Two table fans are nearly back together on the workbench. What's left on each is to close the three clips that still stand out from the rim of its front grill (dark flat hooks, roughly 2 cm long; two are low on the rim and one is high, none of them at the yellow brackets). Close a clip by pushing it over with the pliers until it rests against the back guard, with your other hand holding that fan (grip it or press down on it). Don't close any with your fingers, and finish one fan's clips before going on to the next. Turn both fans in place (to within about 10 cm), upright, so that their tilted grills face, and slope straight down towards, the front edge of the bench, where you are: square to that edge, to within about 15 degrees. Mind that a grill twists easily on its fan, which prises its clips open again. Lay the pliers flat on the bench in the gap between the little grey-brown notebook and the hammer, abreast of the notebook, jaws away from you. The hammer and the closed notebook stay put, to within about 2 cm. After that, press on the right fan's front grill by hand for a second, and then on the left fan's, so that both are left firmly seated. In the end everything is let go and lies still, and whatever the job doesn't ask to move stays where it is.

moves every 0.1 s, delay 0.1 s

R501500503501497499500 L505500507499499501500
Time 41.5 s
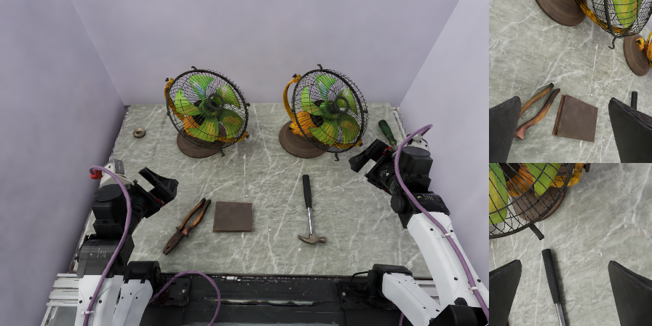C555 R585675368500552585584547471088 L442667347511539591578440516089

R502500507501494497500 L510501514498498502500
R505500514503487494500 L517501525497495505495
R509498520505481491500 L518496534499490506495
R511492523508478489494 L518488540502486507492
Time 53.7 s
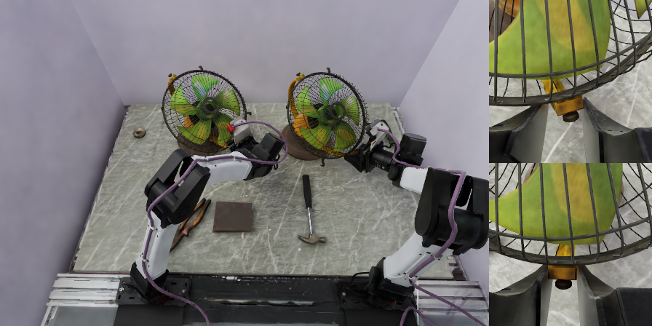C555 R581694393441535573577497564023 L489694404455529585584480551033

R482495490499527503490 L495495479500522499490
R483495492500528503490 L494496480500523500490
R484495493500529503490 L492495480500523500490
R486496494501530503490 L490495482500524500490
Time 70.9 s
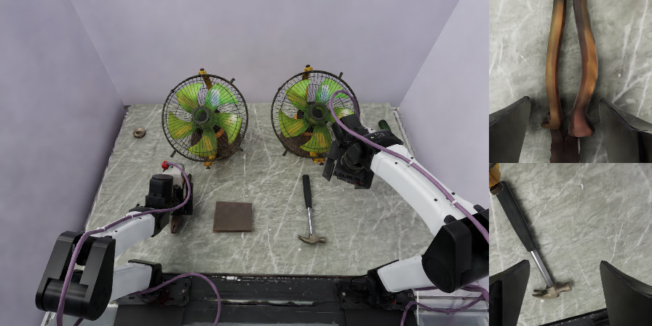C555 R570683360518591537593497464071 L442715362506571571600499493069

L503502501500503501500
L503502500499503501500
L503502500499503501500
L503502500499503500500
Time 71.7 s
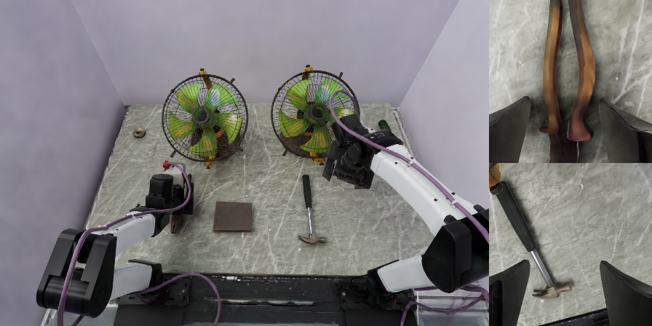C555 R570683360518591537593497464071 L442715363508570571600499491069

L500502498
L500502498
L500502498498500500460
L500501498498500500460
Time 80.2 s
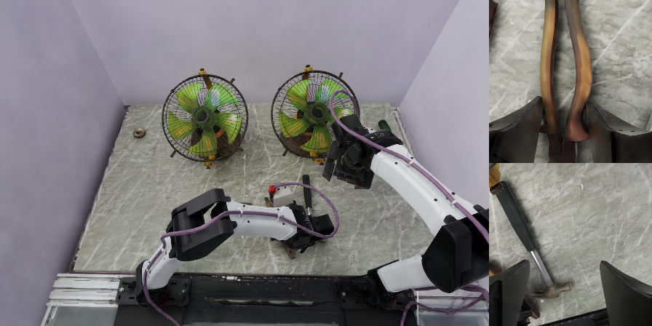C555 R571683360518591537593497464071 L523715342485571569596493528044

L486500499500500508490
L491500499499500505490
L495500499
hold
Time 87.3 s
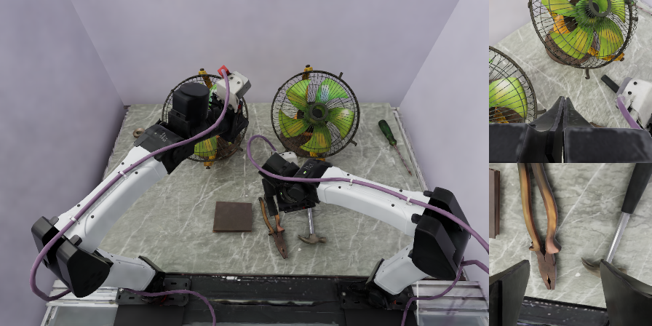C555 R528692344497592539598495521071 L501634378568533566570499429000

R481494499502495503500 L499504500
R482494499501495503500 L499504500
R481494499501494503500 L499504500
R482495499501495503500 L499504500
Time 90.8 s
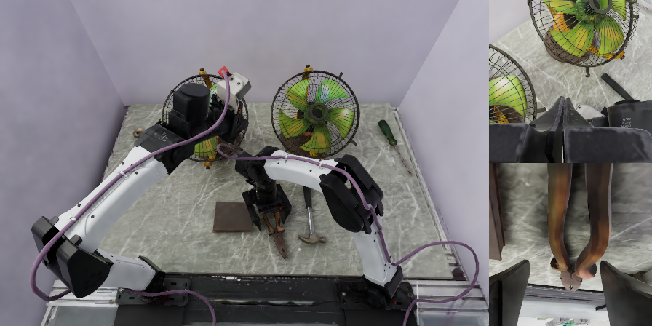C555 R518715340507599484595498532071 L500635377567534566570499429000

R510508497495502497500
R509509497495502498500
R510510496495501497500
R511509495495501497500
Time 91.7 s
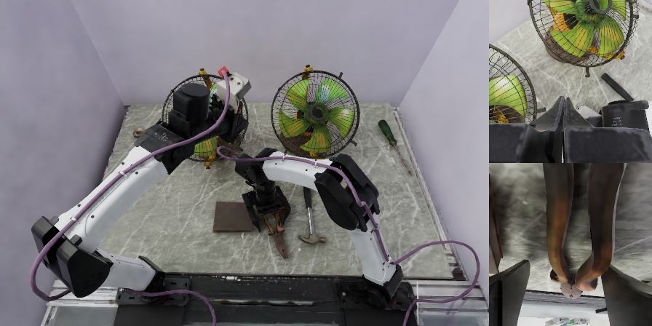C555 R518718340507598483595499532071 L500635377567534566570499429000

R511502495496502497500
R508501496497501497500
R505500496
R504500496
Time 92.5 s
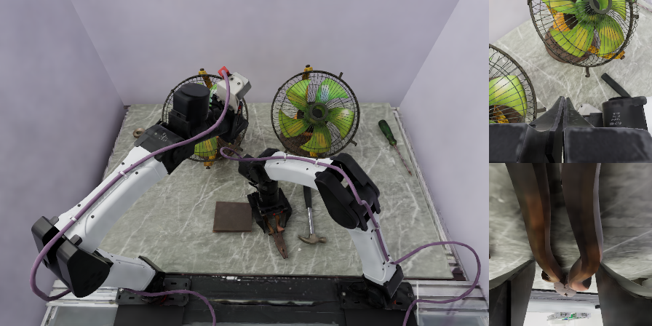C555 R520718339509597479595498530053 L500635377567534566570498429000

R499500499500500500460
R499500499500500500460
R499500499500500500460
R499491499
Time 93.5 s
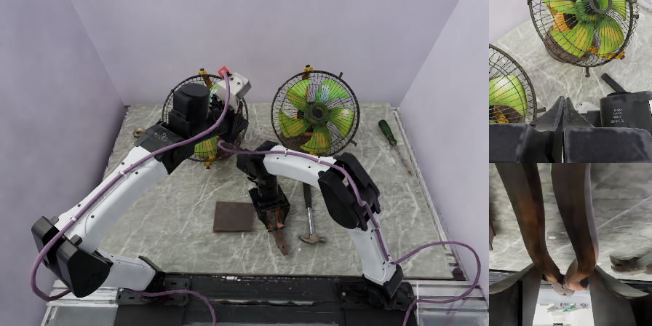C555 R520711339511597477595496530046 L500635377567534566570498429000

R502462498
R500469499503500503490
R498471500504500504490
R496472502504500505490
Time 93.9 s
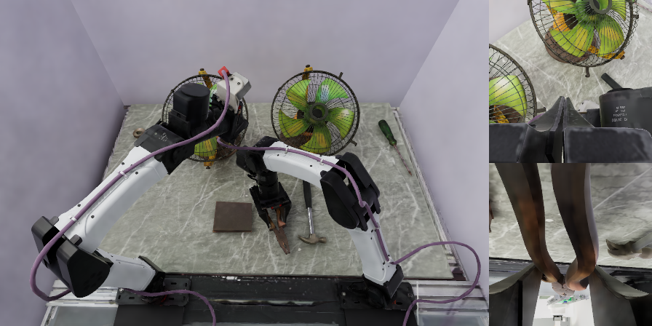C555 R521707338514596475595494530046 L500635377567534566570498429000

R496473502505500506490
R496475503504500506490
R497480502504500504490
R498489501
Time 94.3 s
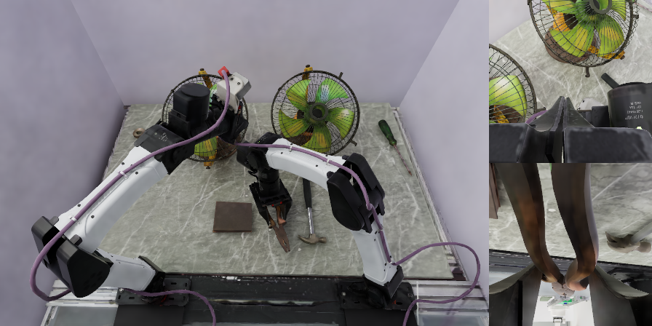C555 R521701339510597478595497530046 L500635377567534566570498429000

hold
R501506500
R500507500
R500507500
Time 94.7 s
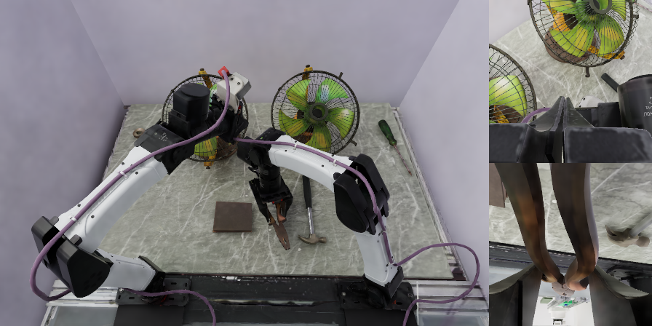C555 R520698339508598480595498530046 L500635377567534566570498429000

R500507500
R500506500
R500506500
R500506500
R500506500
R500506500
R500505500
R500504500
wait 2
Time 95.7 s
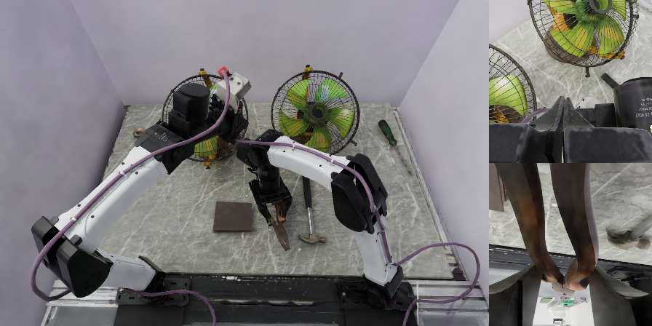C555 R520700339509597479595498530046 L500635377567534566570498429000

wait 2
R503497500502498501490
R504494500505496502490
R508488501510492505490
R510479504517488508490
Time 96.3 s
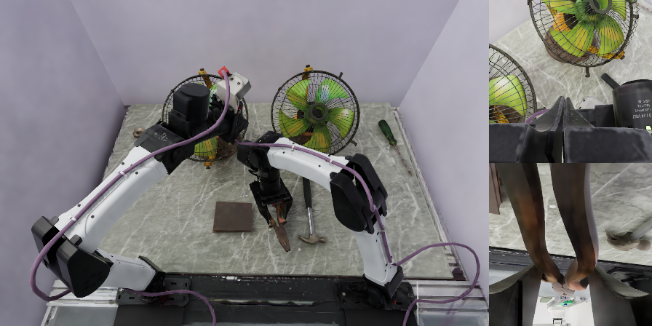C555 R521702338510597478595497530046 L500635377567534566570498429000

R511468507523484511490
R509461509526482513490 L501500500
R508462512528481513490
R508467514528481512490 L502500501
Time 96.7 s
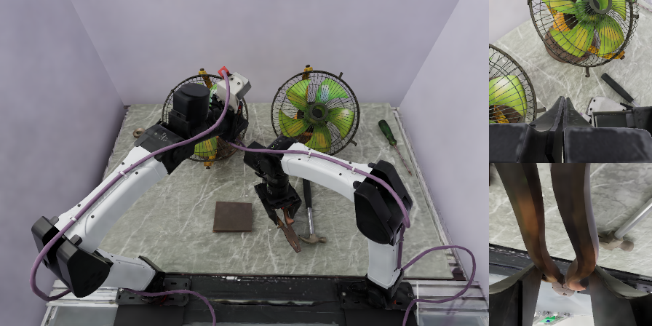C555 R526696337506600494591497541046 L500635377567534566570498429000

R508471516528482511490 L502500501
R506471518528482511490 L503500502
R503469520530483511490 L503500502
R500466522531483512490 L504500503
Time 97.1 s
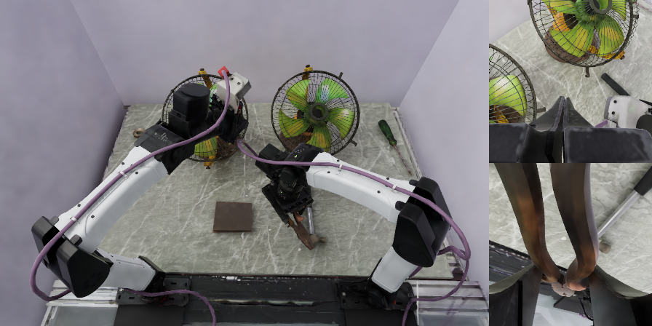C555 R531690337499599513584494554046 L501635377567534566570498429000

R498465524532483513490 L505499503
R497463525532484513490 L506498503501501500500
R495462528533485513490 L506496504
R492461529534485513490 L507495504
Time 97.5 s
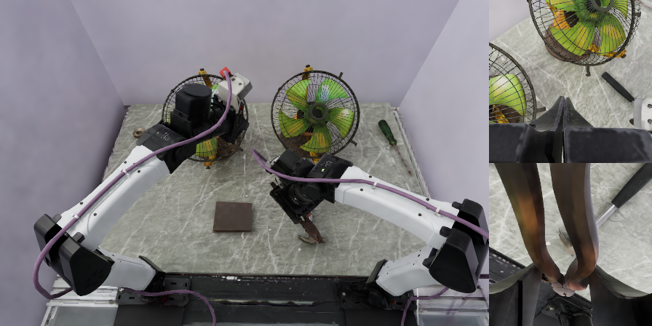C555 R535684338488594532576488564046 L501637378567536565570498429000

R490460530534485514490 L508493504502502499500
R488458531535485514490 L509491504503502498500
R485455532536485515490 L510489504503502498500
R483453533536486516490 L510488505504502498500
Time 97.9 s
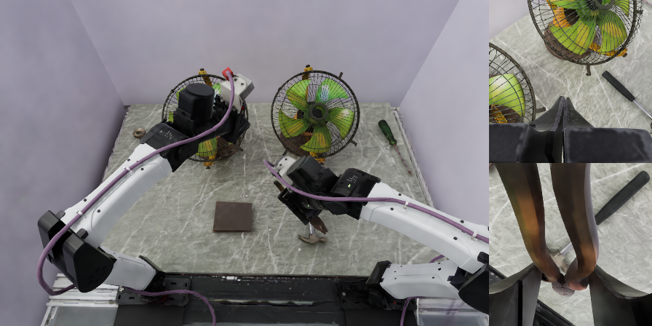C555 R537680340476585548566478572046 L501638379566537565570498429000

R480451534537486517490 L514487507504502498500
R479449534537486517490 L517487509504503497500
R477447535537485518490 L520486511504503497500
R475445535537484519490 L523486511505504497500
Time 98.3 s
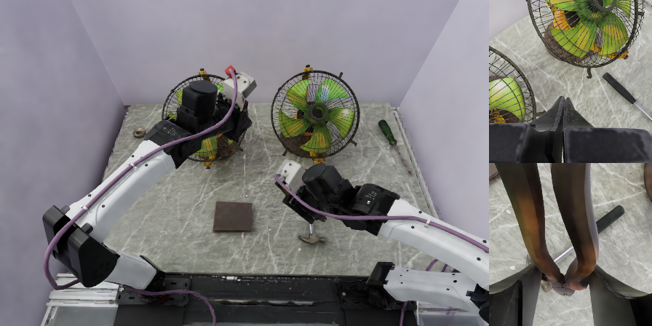C555 R536676343463572559556466576046 L503638381566537565570498429000

R473443535536483520490 L526486511505504496500
R470441533536482520490 L527485511505505496500
R467439532536480521490 L529484512505505496500
R466437530537479522490 L530484513505505496500
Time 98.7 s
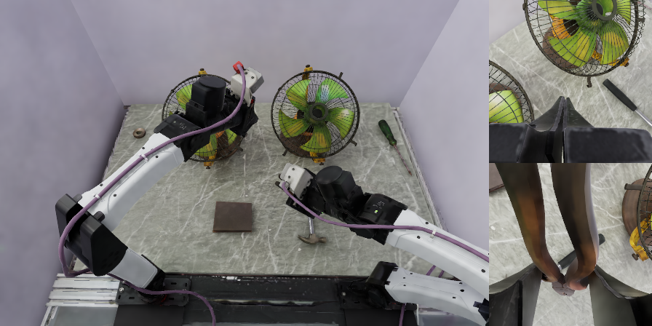C555 R534675348450558564546455576046 L508639385567537564570498428000

R466436529537478523490 L533484514506506495500
R471436524532483521490 L527485508505505496500
R470433522533482522490 L528485508505505495500
R473434518529486520490 L522484503505505496500
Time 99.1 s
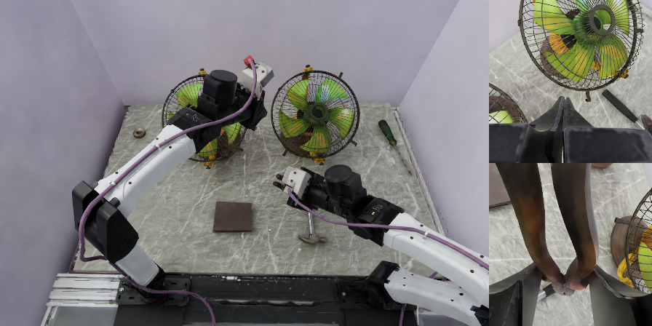C555 R530674353437546562538448576046 L513639390569536563568498427000

R473438520530484520490 L527483507505505495500
R473442521531482520490 L531485510505506495500
R472444525533479521490 L537486515505507495500
R473445527535477521490 L540488516505508495500
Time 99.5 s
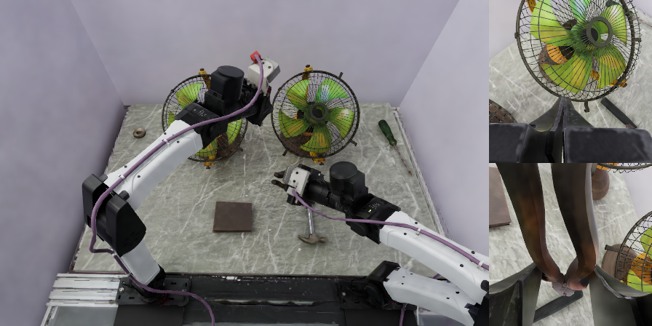C555 R526672357426534557532443576046 L518638394570534563567498426000

R479446528533481520490 L542488516505508495500
R486445527531486518490 L543487516506508495500
R489442519529490516490 L545486516506508494500
R490440511527493514490 L546487516507508494500
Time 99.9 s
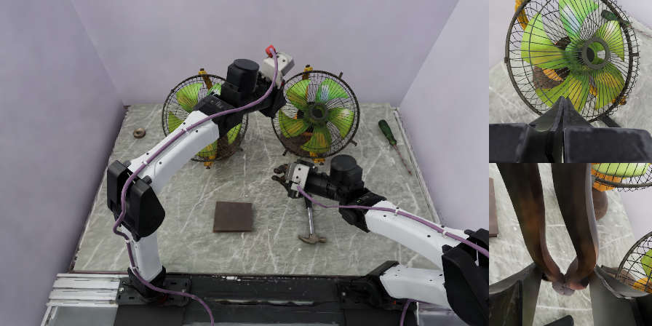C555 R523675364417525550528441576046 L528638401573532561564497424000

R491442506525494513490 L547489516507508494500
R492446506523496511490 L547491516507508493500
R494450506521497510490 L547491516507509493500
R495452507520498510490 L547492516507509493500
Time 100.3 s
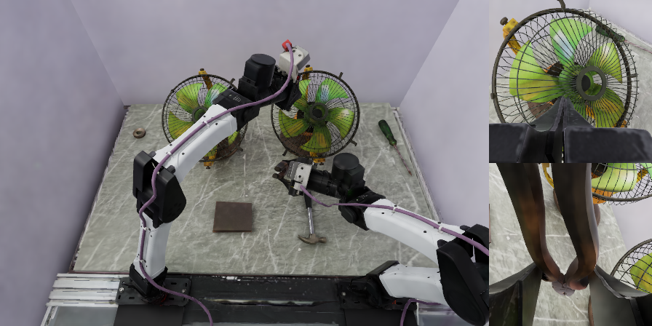C555 R522671365414519548527438573046 L540639408577527558561498421000

R496454507519498509490 L540497513506508494500
R497457507517499509490 L533505508505507495500
R498462506515500508490 L524512503503506496500
R498466506513500507490 L520512502504505496500
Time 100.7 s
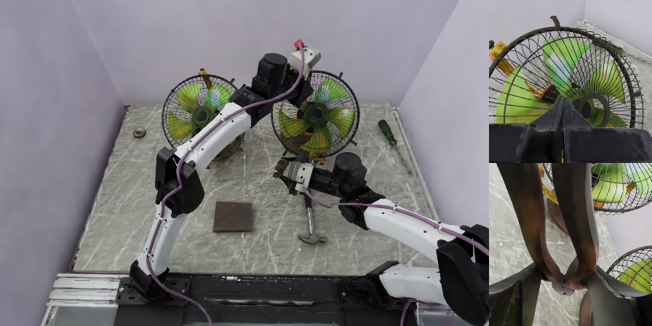C555 R521668365413514547527434570046 L548643414580523556558498419000

R498471505511500506490 L517511502504505496500
R499476504508501505490 L515516501503504497500
R499481503506501504490 L514522500502504498500
R500487502504501502490 L513525499501504499500
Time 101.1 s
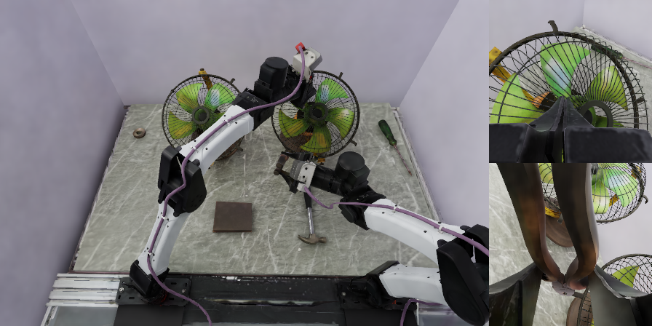C555 R520662366412507547529429564046 L551645416581519555557499418000

R500493501 L512525499501504499500
L511521498501504499500
R500504501 L510523498
R500505500 L508526497
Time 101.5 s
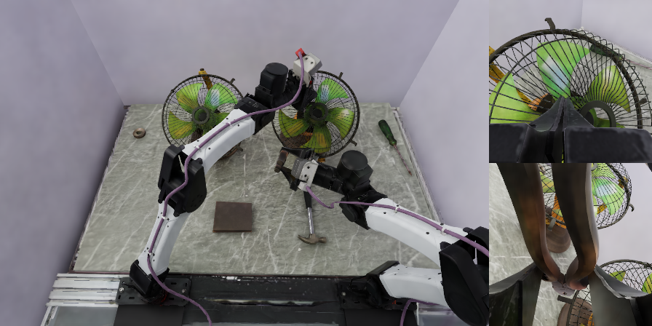C555 R520658366412503548531427561046 L552647417582516555555499417000

R500505500 L507529497498502502500
R500505500 L506533497497501503500
R500505500 L506536496496501504500
R500505500 L505538495495501505500
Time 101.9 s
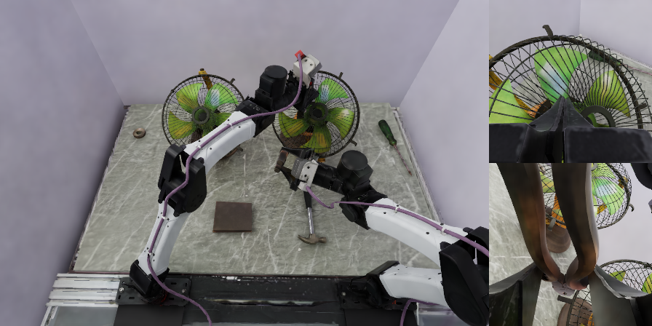C555 R520658366412503548531427561046 L553647417584511554554500416000

R500505500 L504538495494501506500
R500505500 L503538495493500506500
R500504501 L503539495492500507500
R501503501 L503539495492500507500
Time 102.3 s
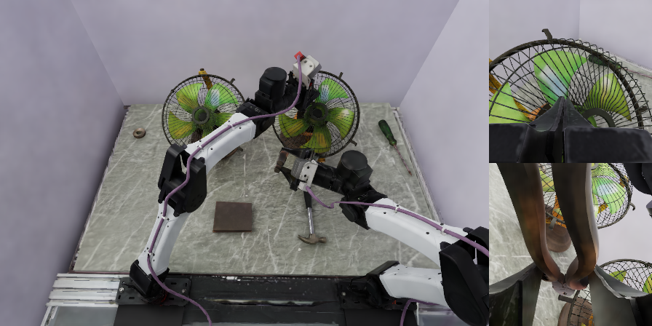C555 R520659366412504548531428562046 L554647417584508553553501416000

R501503501 L502539494492500507500
L502539494492500507500
L502538495491500507500
L502538495491500508500
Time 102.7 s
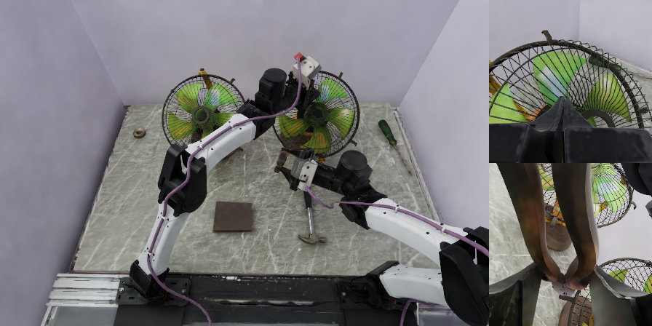C555 R521659367412504548531428562046 L554647417584507553553501415000

L502538495491500508500
R500504504 L501537495491500508500
R501507507499502500490 L500537496491500508500
R500510510 L499537497491500508500
R500510513 L499537497491500508500
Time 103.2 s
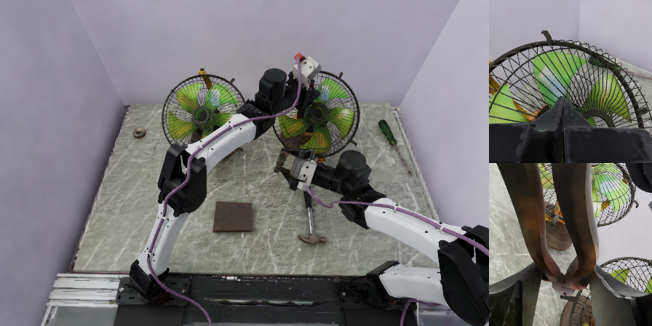C555 R520661367412505548530428563046 L554647417584507553553501415000

R500509514501503500490 L499536497491500508500
R501508515502503501490 L500536496491500508500
R502507515503503501490 L500536496491500508500
R502505514504503501490 L500536496491500508500
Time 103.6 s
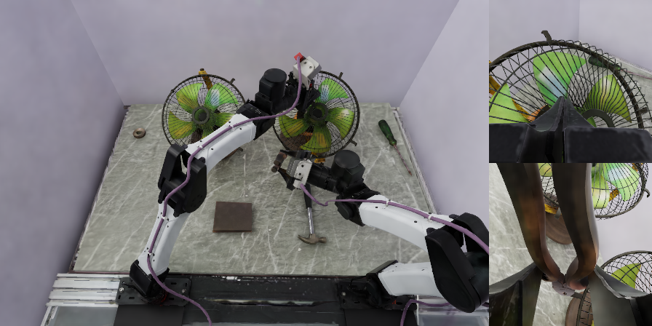C555 R520666370413508549530430564046 L554647417584507553553501415000

R503502512504503501490 L500536496491500508500
R503501510504503500490 L500536496491500508500
R503500510504503500490 L500536496491500508500
R503500509504503500490 L500536497491500508500
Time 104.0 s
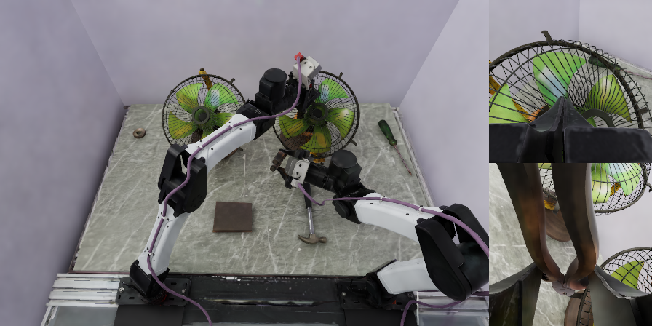C555 R520668373414508551531429563046 L554647417584507553553501415000

R504501510504503500490 L500536497491500508500
R505501510504503500490 L500536497491500508500
R505499509504503500490 L500536496491500508500
R505499509504504500490 L500536496491500508500
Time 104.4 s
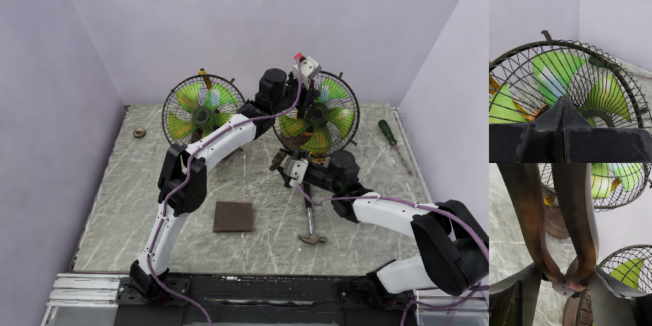C555 R520670374415509552531428562046 L554647417584507553553501415000

R504497507504503500490 L500536497491500508500
R504497507504503500490 L499536497491500508500
R503496505504502500490 L500536497491500508500
R503496505503502501490 L500535496491500508500
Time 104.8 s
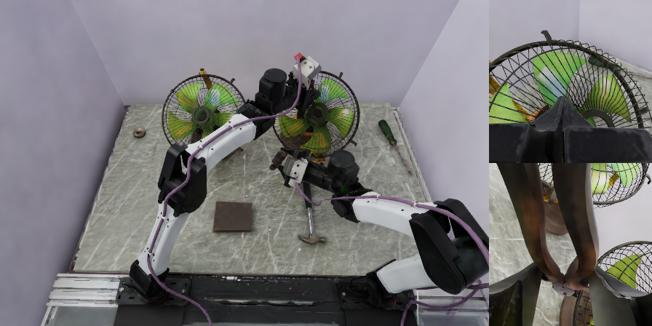C555 R521670375417509554531427560046 L554647417584507553553501415000

R502496504503501501490 L500535496491500508500
R502496504503501501490 L500536496491500508500
R502496504503501501490 L500536497491500508500
R502496503503501501490 L500535496491500508500
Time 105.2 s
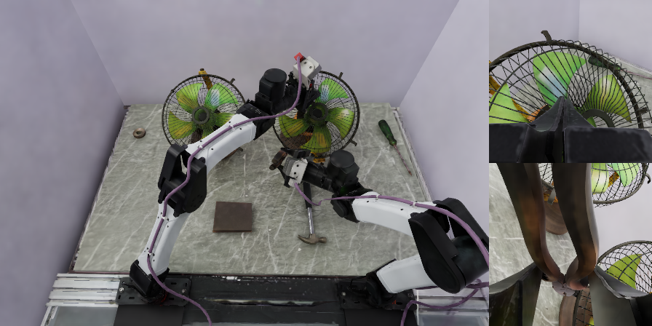C555 R521671376417509555531426560046 L554647417584507553553501415000

R502495503503501501490 L500535497491500508500
R503495502 L500535496491500508500
R502495502 L500535497491500508500
R497496495 L500536497491500508500
R491498488 L500536497491500508500
R488493474501503503490 L500535496491500508500
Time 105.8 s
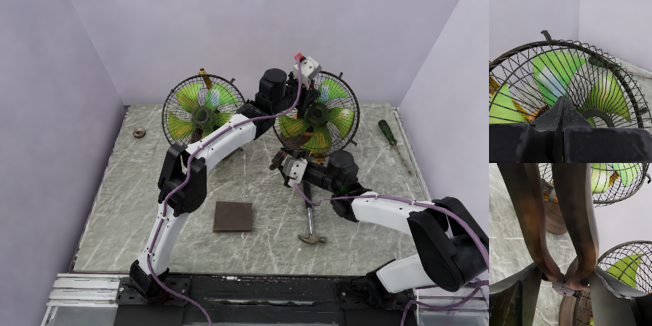C555 R521671376417509555531426560046 L554647417584507553553501415000

R487489463499505505490 L500535496491500508500
R489490463497503504490 L500535496491500508500
R505490468492506509490 L500536497491500508500
R521496479487511513490 L499535497491500508500
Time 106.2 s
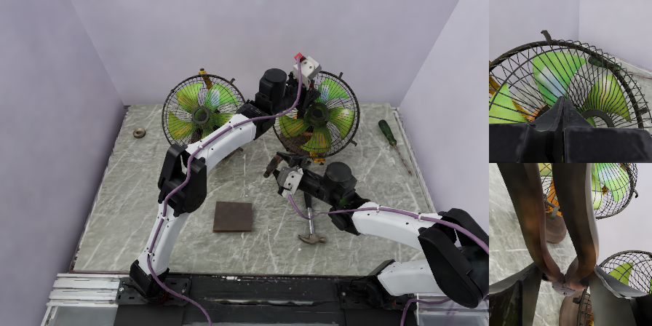C555 R517665368418502557536424554046 L554647417584507553553501415000

R534504483481515515490 L500535497491500508500
R536504482480516518490 L500535496491500508500
R536500485480515520490 L500535496491500508500
R536503486479515520490 L500536496491500508500
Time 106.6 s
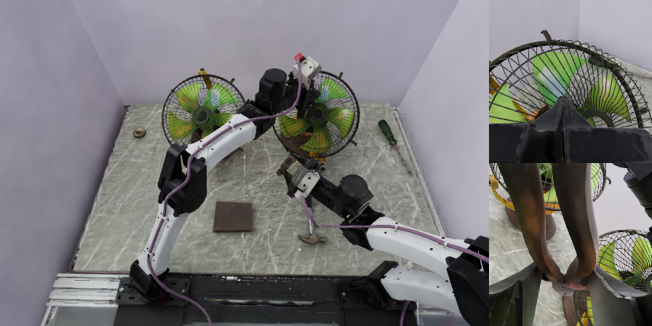C555 R527659364428492569556434550046 L554647417584507553553501415000

R537509490478514519490 L500535497491500508500
R539514494477515518490 L500536497491500508500
R541518498477515518490 L500535497491500508500
R541520501477515519490 L500535497491500508500
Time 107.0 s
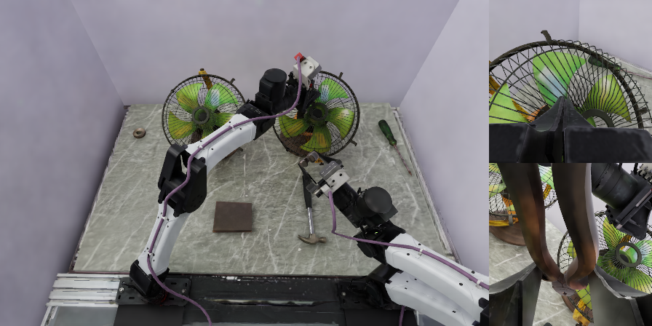C555 R540650361443480580577452543046 L554647417584507553553501415000

R541521504478514519490 L500535496491500508500
R540522506479513519490 L500535496491500508500
R525527505481507514490 L500536497491500508500
R523527506482506515490 L500536497491500508500
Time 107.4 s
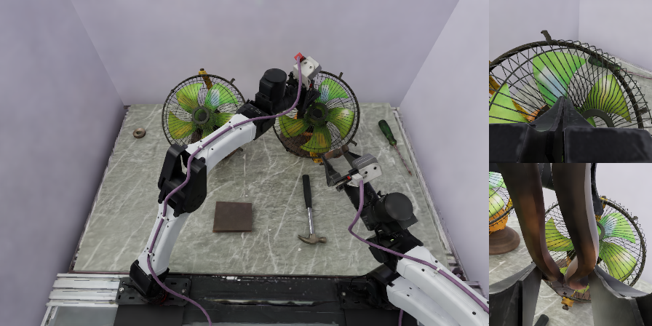C555 R556645362463475590591473530046 L554647417584507553553501415000

R523526508482505516490 L500535497491500508500
R518526507483504513490 L500535496491500508500
R522522508485505516490 L500535497491500508500
R522517509487504518490 L500535496491500508500
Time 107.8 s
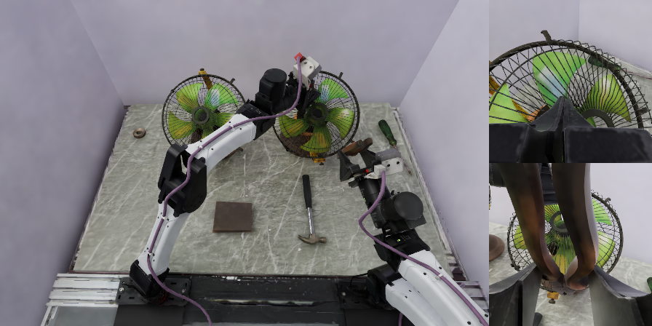C555 R567645364478476595597487519046 L554647417584507553553501415000

R516517508488502516490 L500535497491500508500
R520514511489504518490 L500535497491500508500
R519512512490503520490 L500535497491500507500
R512511510491501517490 L500535496491500508500
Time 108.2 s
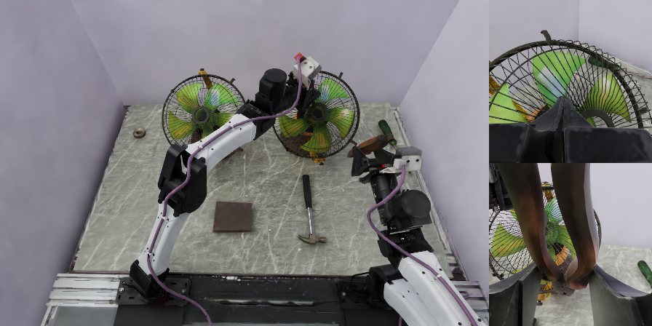C555 R577646366492477597600502508046 L554647417584507553553501415000

R519505512493503520490 L500535496491500508500
R519501514495504522490 L500536496491500508500
R526497516497506526490 L500535497491500508500
R529495517498508527490 L500535497491500508500
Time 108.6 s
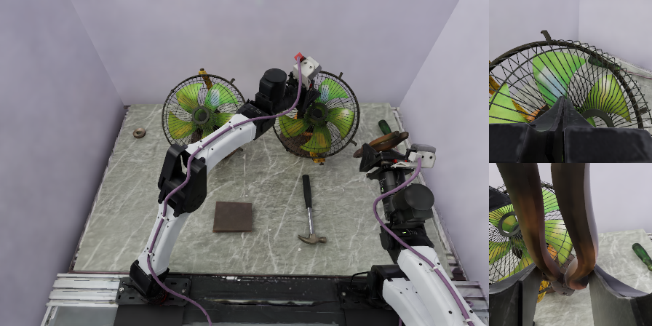C555 R587650370505482598598517498046 L554647417584507553553501415000

R519495513499504522490 L500535497491500508500
R513496513499503520490 L500535497491500507500
R509498513500502519490 L500535496491500507500
R509499514499503518490 L500535496491500508500
